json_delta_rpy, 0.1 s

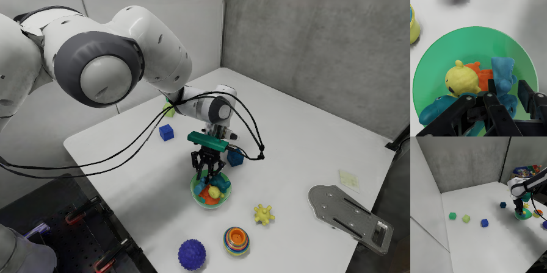R 534 -82 88, -53 -19 -83, -28 96 -4, 33. Camera 195 -399 750, 53 49 -69, 69 -72 2

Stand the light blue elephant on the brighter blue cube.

{}
